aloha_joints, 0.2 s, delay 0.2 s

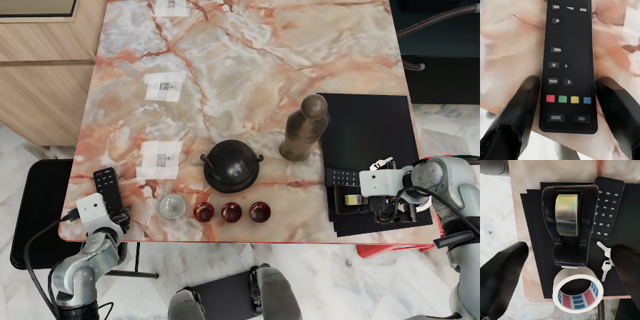R joints -53 -99 65 23 30 -7 74, 231 -357 449, 8 12 -99, 97 -25 5, 74. L joints -30 37 -6 2 -74 64 45, 361 214 353, 62 10 -78, 14 -99 -1, 51. Camera 144 -33 1080, 35 -9 -93, -25 -97 0
[-0.520, 0.646, -0.099, 0.031, -1.283, 1.112, 0.787, 0.68, -0.921, -1.720, 1.142, 0.406, 0.516, -0.131, 1.295, 0.99]

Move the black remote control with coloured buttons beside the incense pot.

[-0.570, 0.649, -0.014, -0.013, -1.428, 1.216, 0.933, 0.13, -0.922, -1.721, 1.141, 0.406, 0.517, -0.131, 1.296, 1.00]
